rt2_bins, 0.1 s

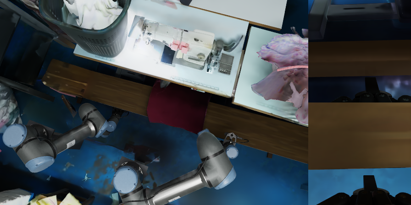R 409 -818 411, 26 -5 -96, 7 -100 7, 0. L 448 25 136, 75 7 -66, 9 -100 -1, 0. Camera 170 -370 2155, 19 7 -98, 36 -93 0

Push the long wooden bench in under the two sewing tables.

0 128 128 128 128 128 128 255 127 125 127 128 129 128 255
